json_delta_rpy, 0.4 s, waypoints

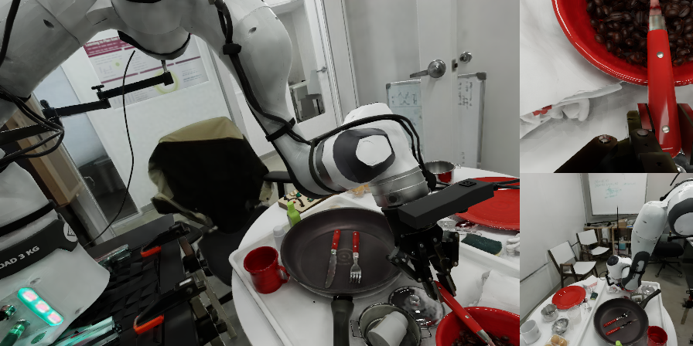R 567 -255 76, -8 -43 -90, -98 20 -1, 18. Camera 244 -473 498, 30 89 -35, 87 -40 -28

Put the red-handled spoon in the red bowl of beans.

{"arm": {"position": {"x": -1.9, "y": 0.9, "z": 1.7}, "rotation": {"roll": 0.0, "pitch": 0.2, "yaw": -0.1}, "grip": 0.00}}
